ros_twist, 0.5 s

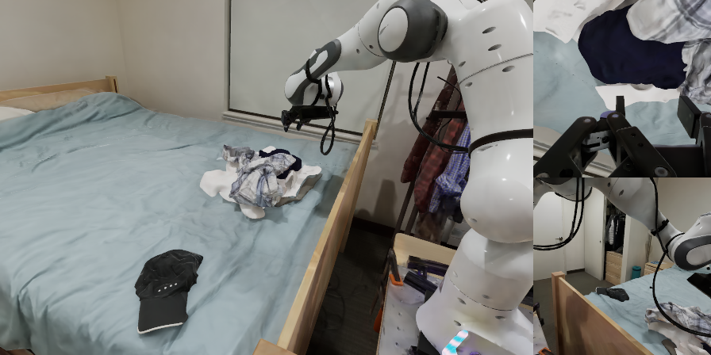R 647 -478 362, 40 -29 -87, 56 83 -2, 53. Camera 156 532 707, 45 -77 -46, -84 -53 6

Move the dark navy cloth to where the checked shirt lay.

twist: {linear: {x: 0.000, y: 0.000, z: -0.001}, angular: {x: 0.00, y: 0.00, z: 0.00}}
gripper: {position: 0.053}
